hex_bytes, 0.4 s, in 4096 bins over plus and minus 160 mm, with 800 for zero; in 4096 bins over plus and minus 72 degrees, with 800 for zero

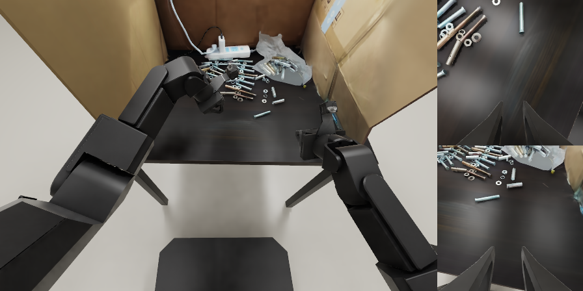R 241 457 301, -12 61 78, 99 0 15, 31. L 0 460 400, 42 89 19, 40 1 -92, 23. Base. Camera 555, 0 87 50, 100 0 0

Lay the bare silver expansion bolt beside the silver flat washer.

done
